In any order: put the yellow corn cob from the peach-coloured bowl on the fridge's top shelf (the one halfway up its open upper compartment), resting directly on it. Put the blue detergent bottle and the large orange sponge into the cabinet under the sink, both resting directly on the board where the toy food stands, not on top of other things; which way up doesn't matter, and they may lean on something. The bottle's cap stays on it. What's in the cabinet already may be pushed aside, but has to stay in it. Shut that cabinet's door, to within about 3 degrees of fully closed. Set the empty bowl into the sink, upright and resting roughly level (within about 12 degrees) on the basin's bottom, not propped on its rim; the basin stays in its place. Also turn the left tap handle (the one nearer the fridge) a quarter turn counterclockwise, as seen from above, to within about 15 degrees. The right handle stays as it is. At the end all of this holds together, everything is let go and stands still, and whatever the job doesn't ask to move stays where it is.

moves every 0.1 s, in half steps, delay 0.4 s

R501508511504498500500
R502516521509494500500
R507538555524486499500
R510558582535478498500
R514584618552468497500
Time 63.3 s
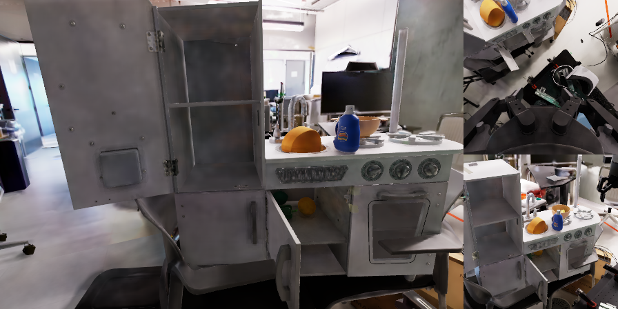C514 R584460313500600503592501460085

R516602644564460498500
R517616661572456496500
R518622672576454496500
R520624675578452495500
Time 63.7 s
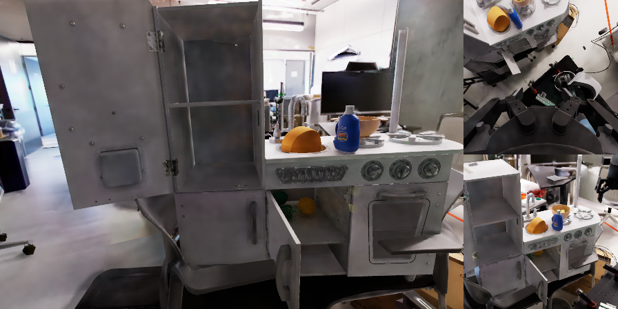C514 R584464318500599512594504465085

R520626675579452497500
R515628674579450497500
R512628673578452495500
R500626667576452496500
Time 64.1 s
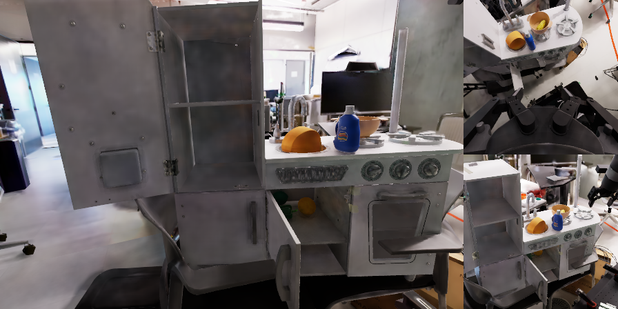C514 R586477338497592539598510484085

R488626665575454494500
R479618647567460496500
R471610630558464496500
R471590599546472497500
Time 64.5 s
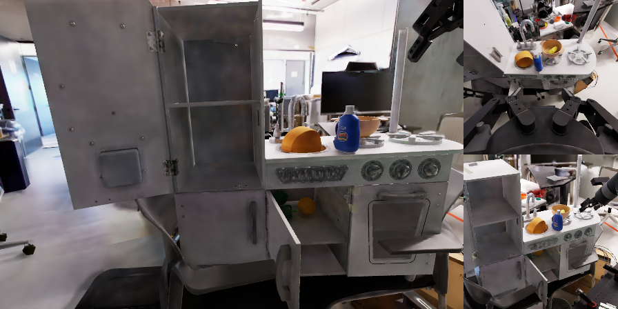C514 R588491360487575565599511507085

R475570571532480497500
R483546542520486499500
R489528523511492499500
R493516513506496499500
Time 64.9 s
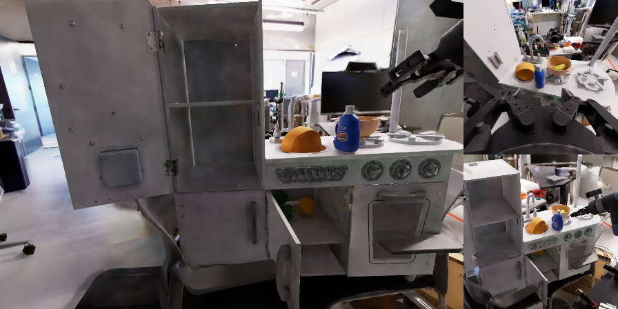C514 R586504378476555580596504526085

R496508506
R496506502
R498504501
hold
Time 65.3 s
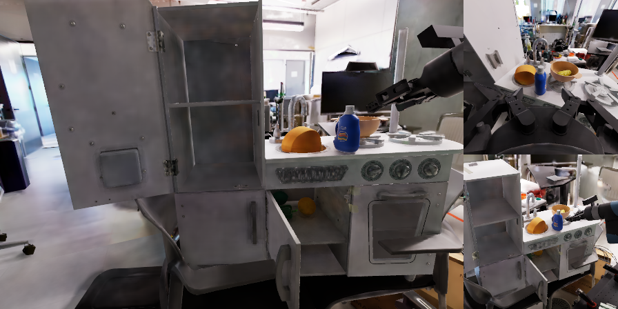C514 R584510385471546584595500533085

hold
hold
hold
hold
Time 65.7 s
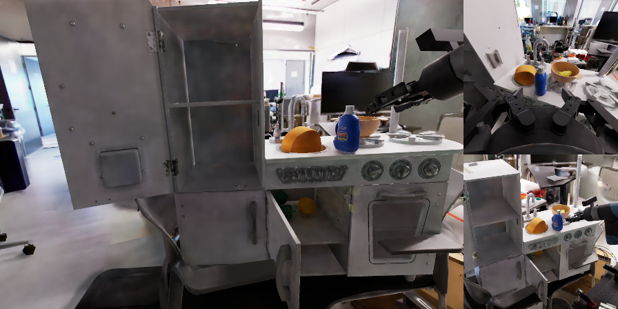C514 R584511386471545584594500533085

R496506509
R490512521500502500500
R480524541498506501500
R470534562498508501500
R468540574500508500500
R467544581500508500500
R468544583
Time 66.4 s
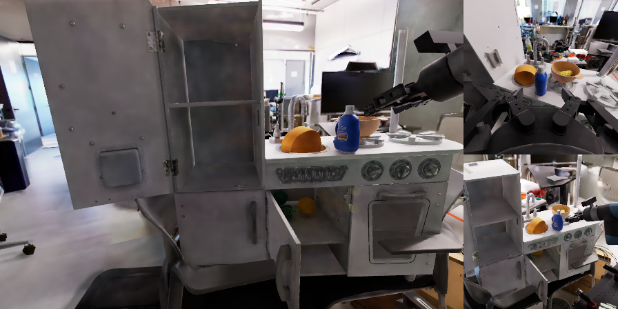C514 R583512387471546584594500533085

R469544582
R475538571
R480532559
R486522540501500502460
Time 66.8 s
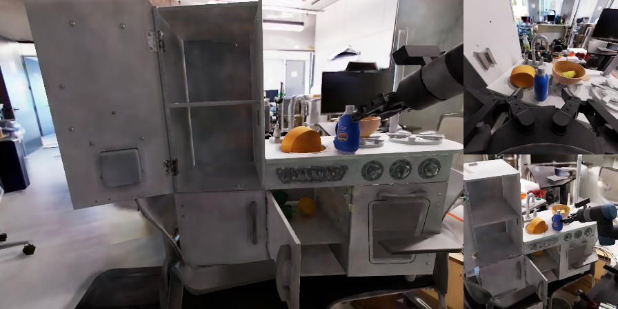C514 R580516395474546585595500530085

R493514526501500502460
R495508513501500502460
R499504507
R499500503500500500460
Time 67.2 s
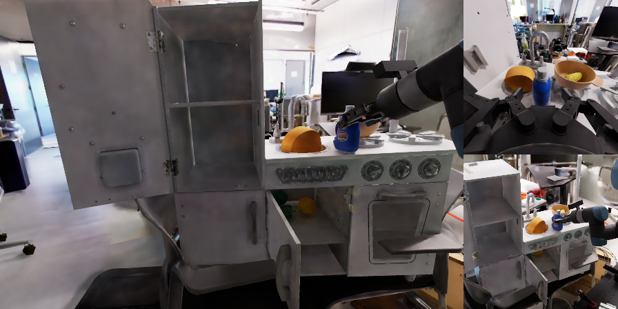C514 R577521403475546585596500529085

R501500502500500500460
R500498500500500500460
R500500500500500500460
R499500498500500500460
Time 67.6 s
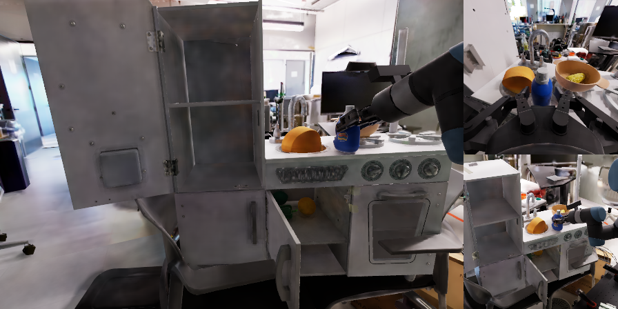C514 R576522406474545585596500529051

R499500498500500500460
R499486498500500500460
R498470496
R497442490497500499490
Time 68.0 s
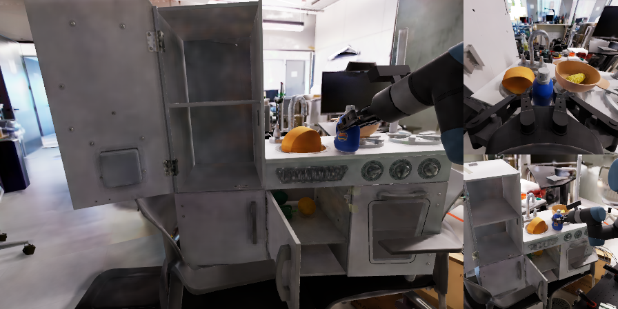C514 R576522406474545585596500529041

R495418485
R489432456490508498490
R483452430483516497490
R475486387471528496490
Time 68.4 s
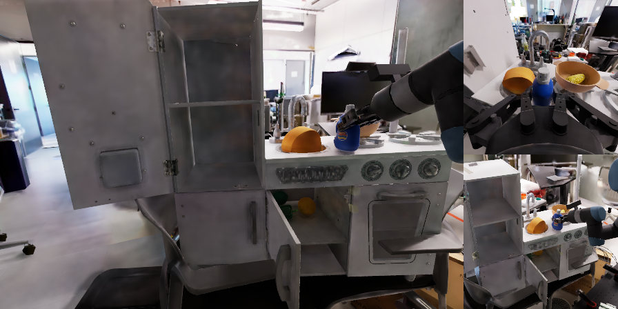C514 R576521406474545585596500529041

R467514353463538494490
R460558343456544493490
R454594344452546493490
R451636379455544495490
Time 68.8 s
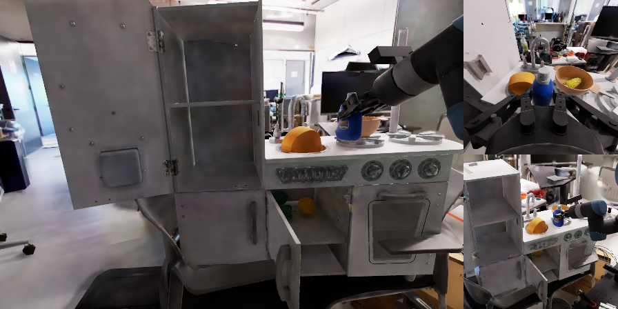C514 R575514402477549584597501526041

R450664413458540496490
R452686448463536498490
R452700470467534501490
R452706488471532501490
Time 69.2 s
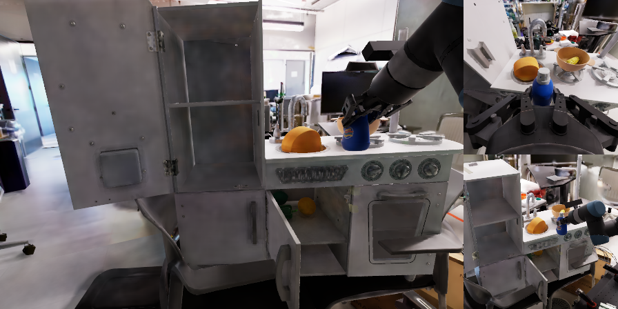C514 R570519385492563577600502509041

R452710497471530501490
R457706521482530500490
R463700543490530498490
R476672563504528496490
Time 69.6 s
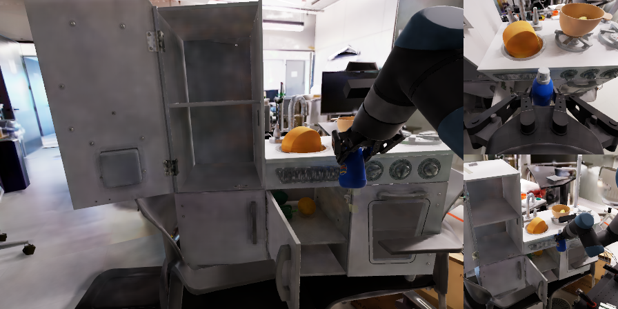C514 R564540377503575566600501493041

R485644577515524495490
R493604571518518496490
R499574561518514496490
R500544540512508496490
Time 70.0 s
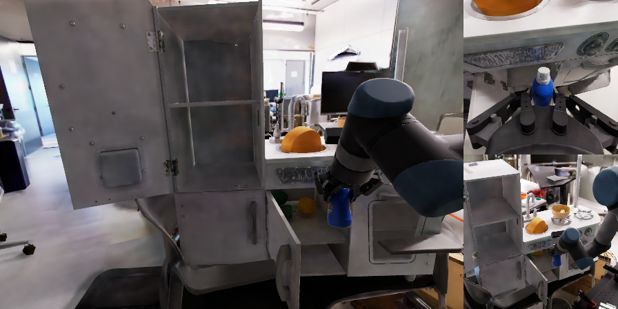C514 R559565379511580558598500481041

R501526524508506498490
R500512513
R499506507
R500502504
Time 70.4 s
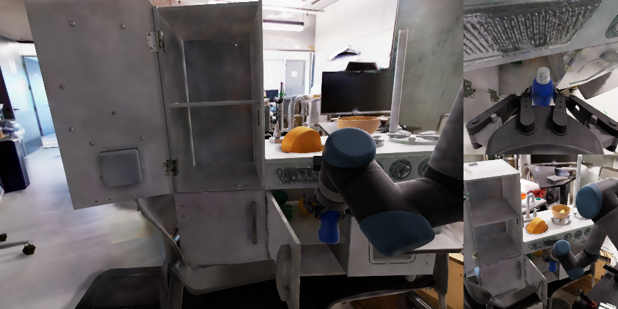C514 R557579387518576562596500472041

hold
hold
hold
hold
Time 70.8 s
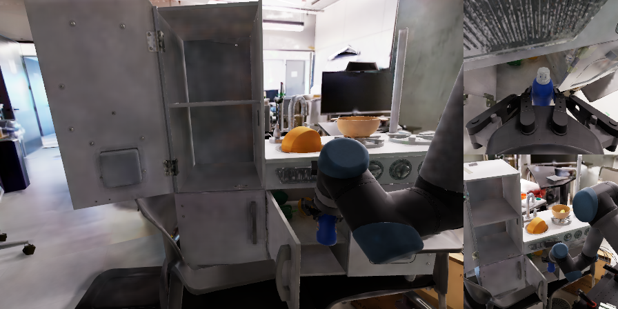C514 R557582390520575563596500471041

hold
R503502510505500497490
R506504521512498496490
R512508552525498492490
R519512578538498488490
R524514598547500486490
R527516609552500483490
R527520598547500486490
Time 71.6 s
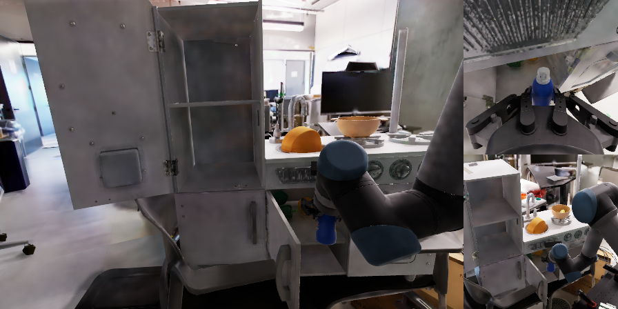C514 R557582391520573565596500470041

R524524584540500487490
R518528558529500490490
R512532538519500493490
R509524522510500497490
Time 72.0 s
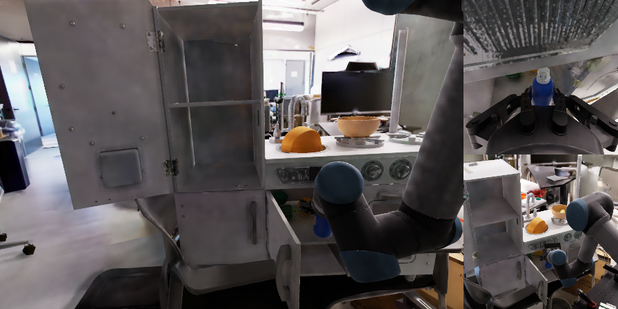C514 R560583402523559577596500471041

R506518513
R505510506502500499517
R504506503502500499517
R503502501500500500517
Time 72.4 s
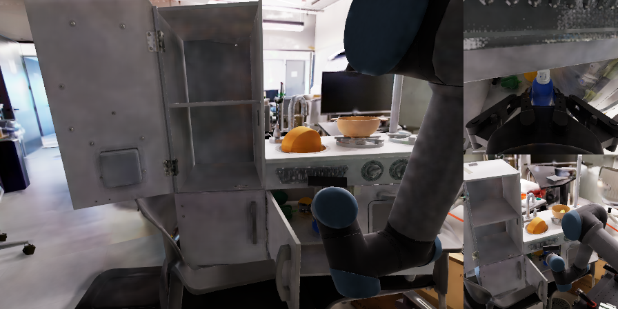C514 R561586410525547584596500471041

R503502501500500500517
R503500501500502500516
hold
hold
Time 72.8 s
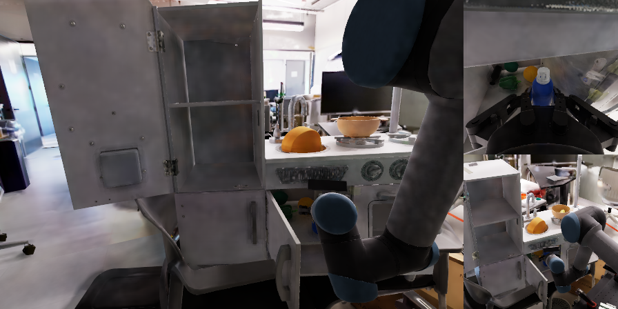C514 R562588411525546585596500471041

hold
hold
R496498488494500501500
R493494477490498503500
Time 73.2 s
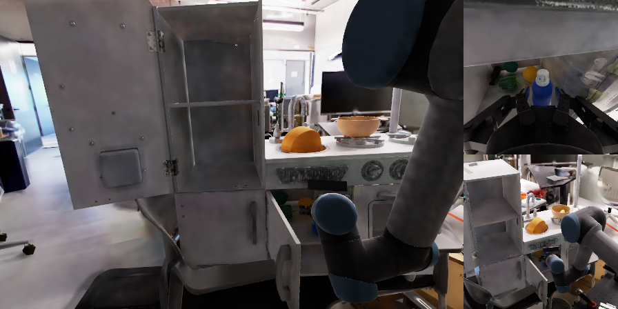C514 R562588411526545585596500471058

R483484444477498507500
R473472415465498511500
R465456385453498514500
R459446364444496517500
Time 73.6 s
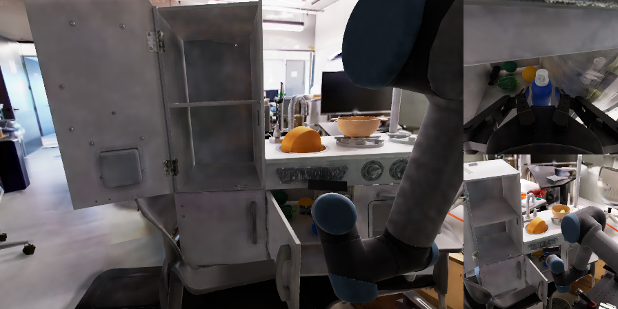C514 R562588411526546585595500470058

R456420352436492519500
R452398345431486519500
R457364365436490520527
R462338387445494520527
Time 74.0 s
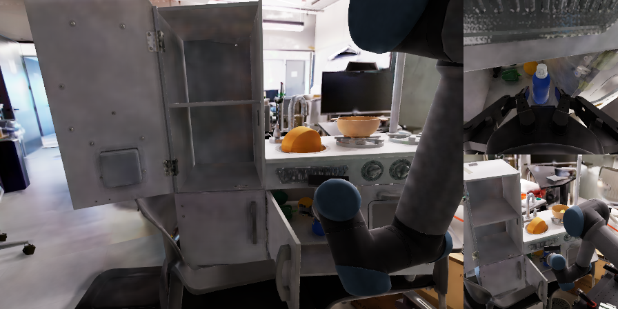C514 R560586402524558578596500471058

R472316420459504520527
R478300451470512520527
R483292470476518519514
R488286484482522518500
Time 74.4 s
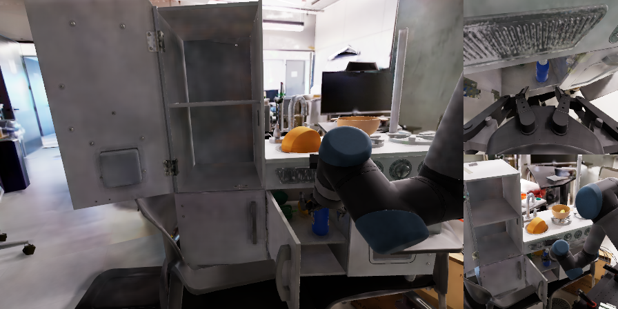C514 R555575386516578560597500475058

R489284496483526520500
R489282505486530521500
R492294533484542526500
R493306557480554532500
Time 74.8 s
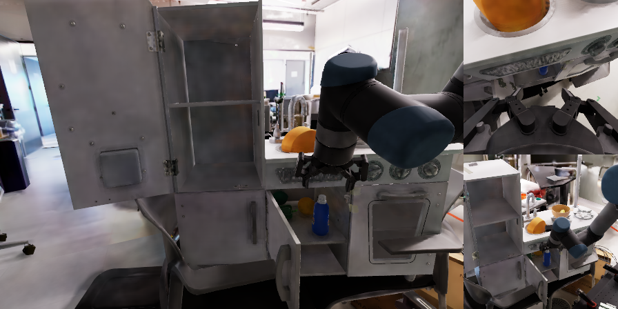C514 R552553379511588547596503471085

R497348602477572538500
R501386638475586544500
R504428657474592546500
R505460667476592546500
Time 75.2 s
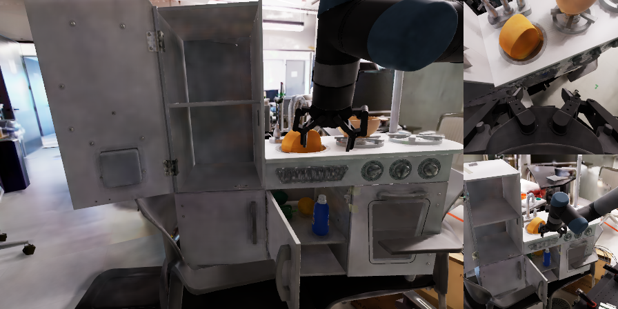C514 R550528380509592539591509459085

R507480653478582540500
R505492636482572536500
R505498605485556528500
R503500579490542521500
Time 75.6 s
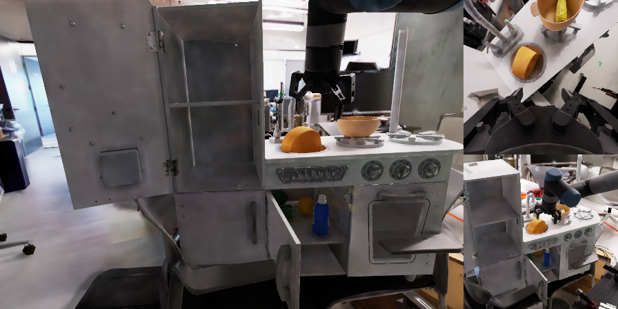C514 R550513395504596528570517431085

R503500550493526513500
R502500530496516509500
R501500515497508504500
R502500508
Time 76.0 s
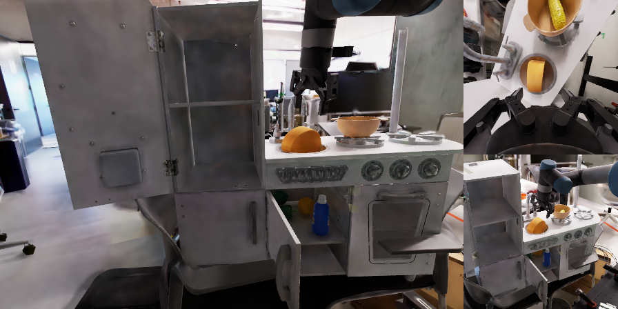C514 R551512411496598520543519412085

hold
hold
hold
hold
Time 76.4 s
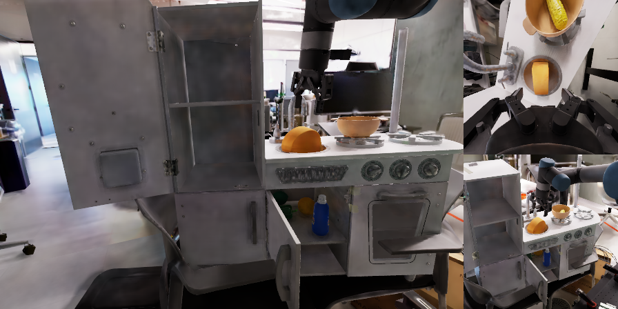C514 R551512416494598518534519408085

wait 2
R498512501501498502500
R497522504501496502500
R496548509501490502500
R495572513503488501500
R495584516503488501500
R495590516502490499500
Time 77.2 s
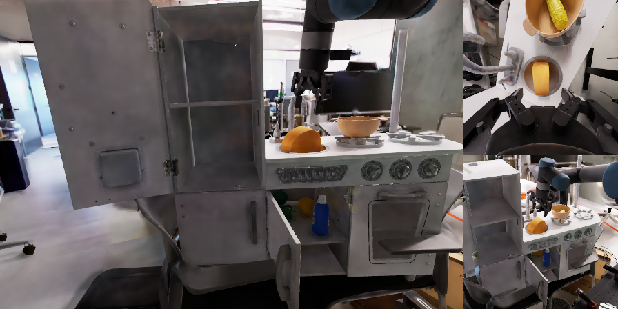C514 R551512416494598517533519408085

R494590514500492500500
R494588514
R493576513
R494564510
